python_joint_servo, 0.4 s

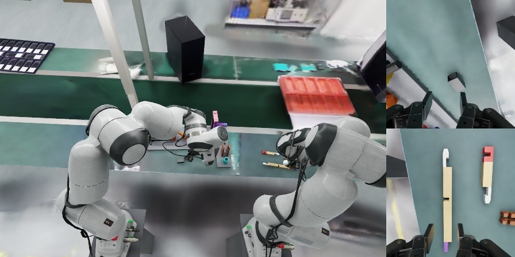R joints -23 10 -6 -153 2 163 -113, 362 -549 70, 0 0 -100, 99 -13 0, 38. L joints -24 27 -26 -121 40 122 37, 376 27 85, 10 43 -90, -91 40 9, 44. Camera -132 6 1185, 53 0 -85, 4 -100 2
right.servo_j([-0.394, 0.170, -0.103, -2.678, 0.027, 2.846, -1.966])
right.gripper.move(0.038)
left.servo_j([-0.427, 0.476, -0.446, -2.120, 0.698, 2.132, 0.637])
left.gripper.move(0.044)

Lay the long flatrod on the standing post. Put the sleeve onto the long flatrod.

left.servo_j([-0.301, 0.372, -0.411, -2.305, 0.502, 2.371, 0.341])
left.gripper.move(0.045)
